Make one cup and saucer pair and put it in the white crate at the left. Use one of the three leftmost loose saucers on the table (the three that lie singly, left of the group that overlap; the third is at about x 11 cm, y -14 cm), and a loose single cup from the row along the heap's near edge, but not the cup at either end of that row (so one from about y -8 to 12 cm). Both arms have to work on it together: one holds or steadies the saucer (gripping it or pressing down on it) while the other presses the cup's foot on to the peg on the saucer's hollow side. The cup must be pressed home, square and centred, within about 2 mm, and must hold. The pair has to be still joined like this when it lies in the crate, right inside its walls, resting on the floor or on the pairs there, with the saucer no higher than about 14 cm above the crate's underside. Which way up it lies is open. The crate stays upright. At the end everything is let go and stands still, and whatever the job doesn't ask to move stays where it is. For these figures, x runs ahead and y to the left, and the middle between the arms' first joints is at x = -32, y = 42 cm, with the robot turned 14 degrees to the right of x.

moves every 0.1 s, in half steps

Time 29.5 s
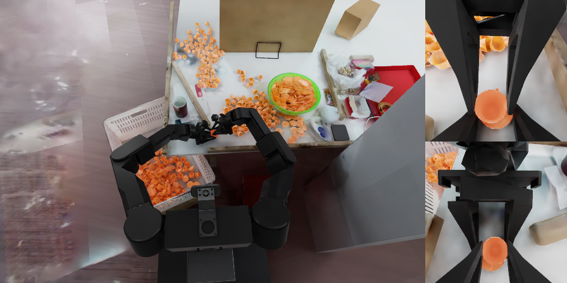C562 R493768407427568490485498599027e576742358 L497775406589543514516500401036e399728354

R506518494498498492490
R508516494498498492490
R508516494498498494490
R508516494498498494490
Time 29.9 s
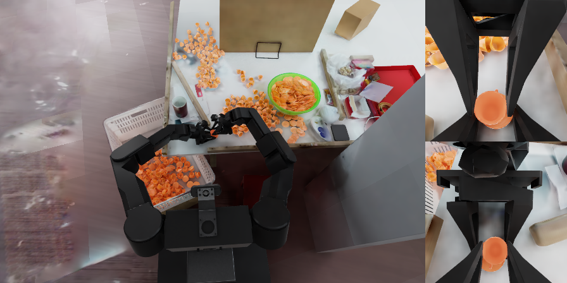C562 R493768407428568490485498599027e576741358 L497775406589543514516500401036e399728354

R508516494
R508516494
R508516494
R508516494
R508516494
R508516494
R510500495
R510486493
R510492495
R508498496504498496490
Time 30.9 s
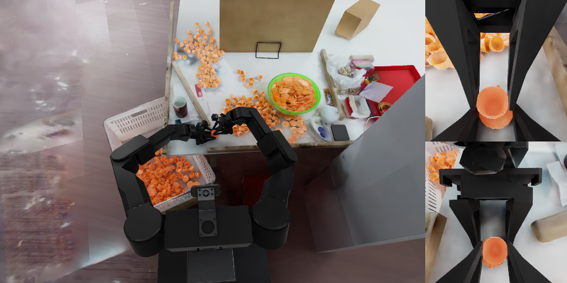C562 R494768406429569489485501599027e577740358 L497775406589543514516500401036e399728354

R502504496
R502504498
R502504498
hold
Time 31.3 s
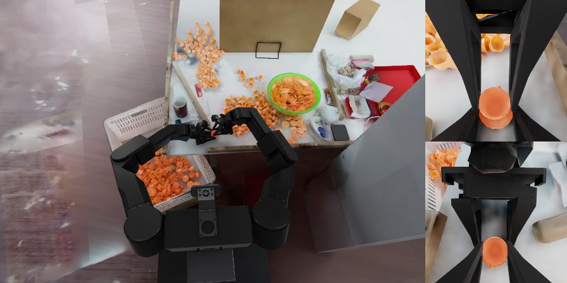C562 R494768406429570489484499599027e577740358 L497775406589543514516500401036e399728354

hold
hold
hold
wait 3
R502502500
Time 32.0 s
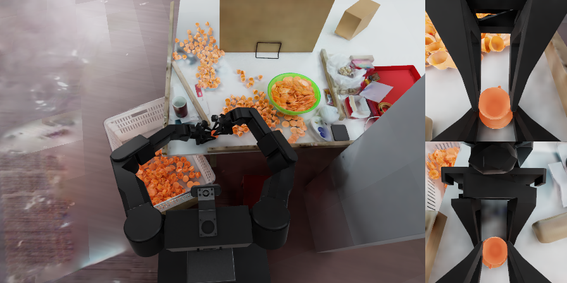C562 R494768406429570489484499599027e577740358 L497775406589543514516500401036e399728354

R502504500
hold
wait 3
R504506496
R508510494
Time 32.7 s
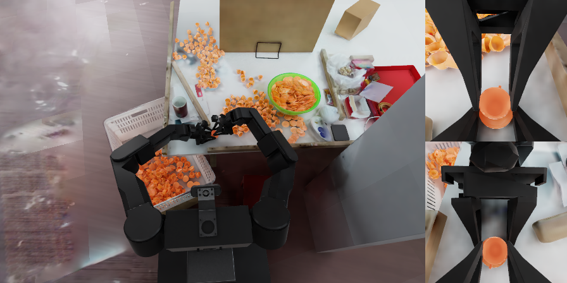C562 R494769406429570489484499599027e577740358 L497775406589543514516500401036e399728354

R508510496
R504506498
R500494500
R500494500
R500492500
R502494502
R500494500
R500494500
R502496500
R502496500
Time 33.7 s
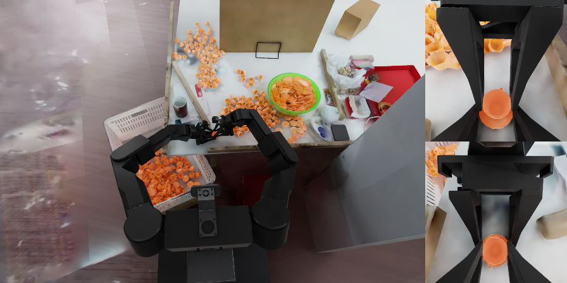C562 R495771405430571489484499599027e578741358 L498775405589543514515500401036e399728354

R502496502
R500496502
R500496502
R500496502
R500496502
R500496502
R500500502
R498502502
R498506502
R498510502
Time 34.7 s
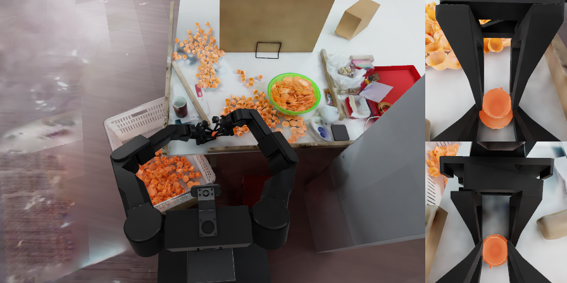C562 R495770405430570489484499599027e578741358 L498775405589543514515500401036e399728354

R498514502
R496518502
R498518504
R498516502
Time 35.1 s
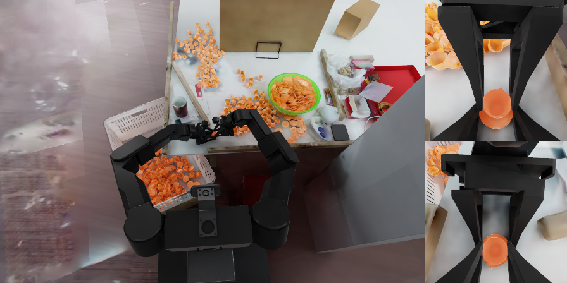C562 R495771405429570489483498598027e578741357 L498775405589543514515500401036e399728354

R498508502
R498500502
hold
hold
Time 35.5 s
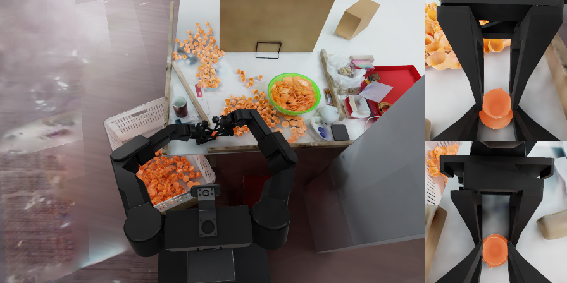C562 R495770405430570489483499599027e577741358 L498775405589543514515500401036e399728354

hold
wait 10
R498504502496500498490
R500506502492500498490
R500512502494498498490
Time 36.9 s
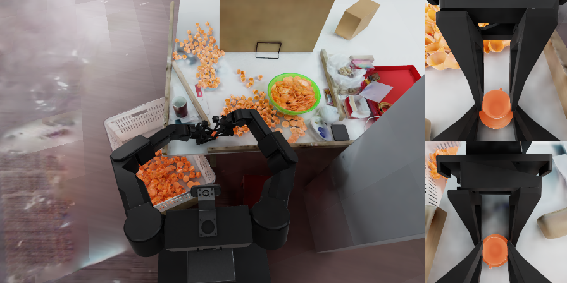C562 R495771405429569488484502599027e577741358 L498775405589543514515500401036e399728354

R502516502
R502520502
R502522502
R502520502
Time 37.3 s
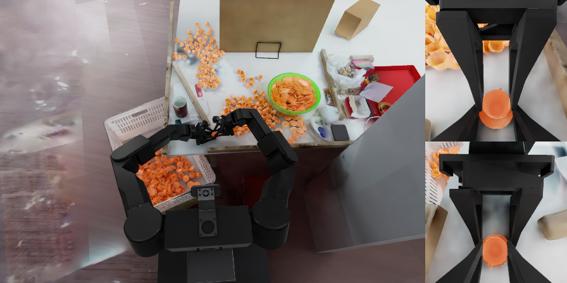C562 R495771405429569487482501598027e577741358 L498775405589543514515500401036e399728354

R502520502
R500510502
R500500502
hold
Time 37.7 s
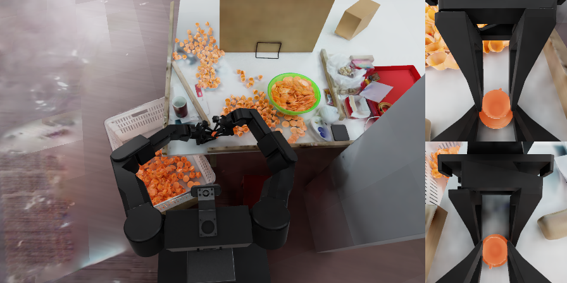C562 R495771405429570487483502599027e577741358 L498775405589543514515500401036e399728354

hold
R498504500
R498504500
R498504500
R498504500
R498504500
R498504500
R498504500
R498504500
R498504500
R498504500
R498504500
R498502500500500498514 L500498500500500502518
R498500500500500498511 L500494500500500502518
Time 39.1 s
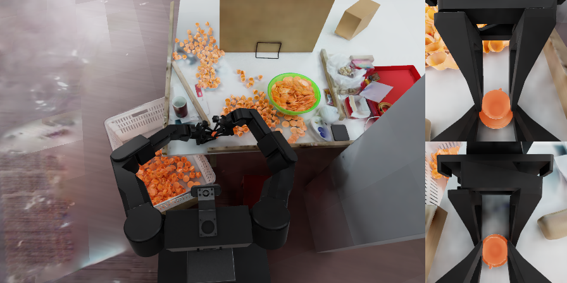C562 R495771405429569487484502599031e577740358 L498775405589543513515500401042e399728354

R506488500500500498510 L498494502500500500517
R514476501 L500494504
R538460506 L502488506
R551444511 L504484506
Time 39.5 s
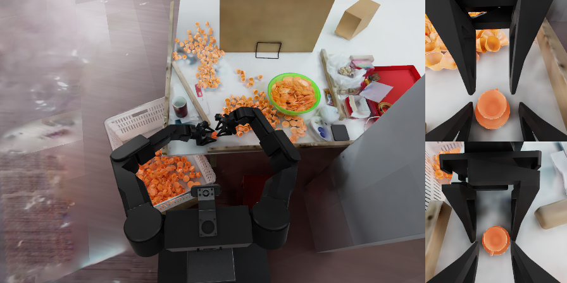C562 R500768406430570486485505599036e580737358 L498775404589544513514500401052e399728354

R551444511 L504480506
R528468504 L504480506
R520478501 L504478508
R520478497 L504476508
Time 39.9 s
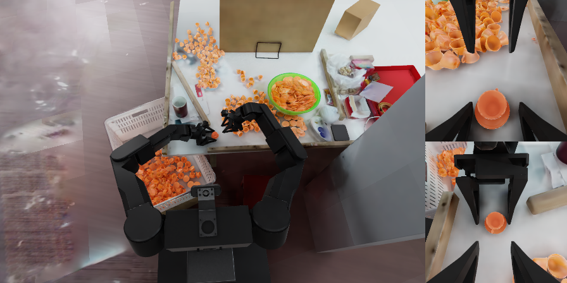C562 R506762407430570487485504599036e584732358 L498775404589544513514499401052e399727354

R526472503 L503474510
R528472508 L505474510
R518478505 L505472510
R514484503 L505472510
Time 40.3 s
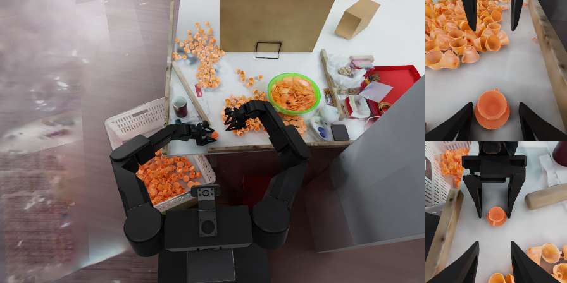C562 R510758407430570487484503599036e587728357 L498775404588545513515499401052e399727354

R516486505 L505472510
R518486507 L506470508
R518484507 L508470508
R516484507 L508472508
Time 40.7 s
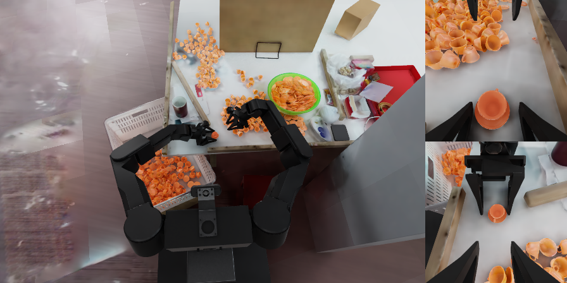C562 R512757408430570486484503599036e588726357 L498775404588545513515499401052e399727354

R512488505 L506472508
R506492504e504482502 L506472508
R504494502 L506472508
R506496504 L506472508
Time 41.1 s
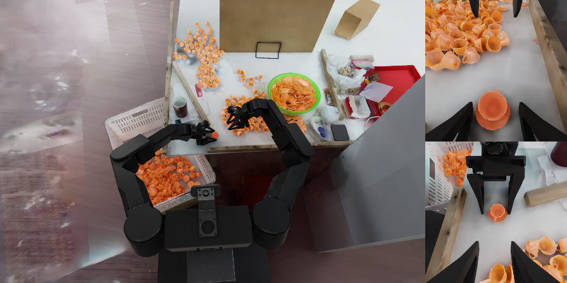C562 R513756408430570486484503599036e588724357 L498774404588545513515499401052e399727354

R506496504 L506476506
R506496504 L504484504
R504494504 L504492502
R502496502 L502492502
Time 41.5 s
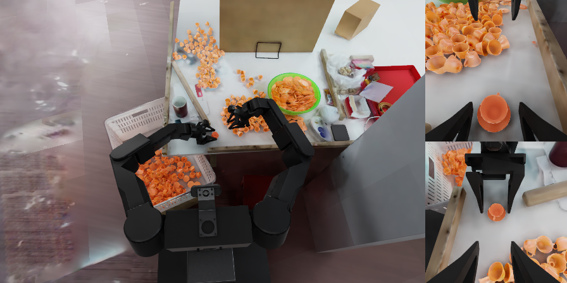C562 R513755408430570487484502599036e588724358 L498772405589545513515499401052e399726355

R502502500 L502494502
L502496502
hold
hold
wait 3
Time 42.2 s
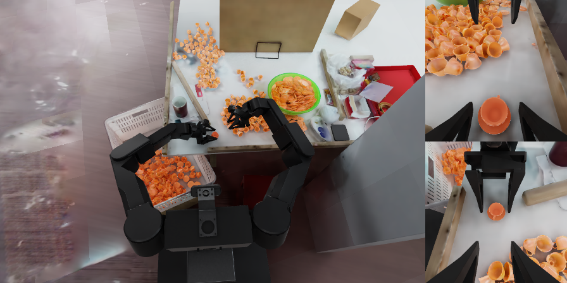C562 R513755408430570487484502599036e588724358 L499772405589544513515500401052e399726355

L500500502500498500460
L500500500500498500460
L500500498500500500460
L500500496500502500474
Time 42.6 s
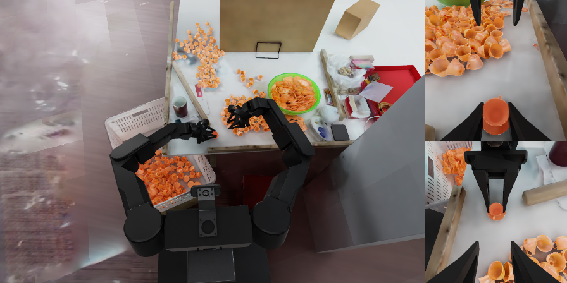C562 R513755408430570487484502599036e588724358 L499771405589544514515500401027e399726355

L500502498500500502474
L498502500500500502474
hold
hold
L484472493
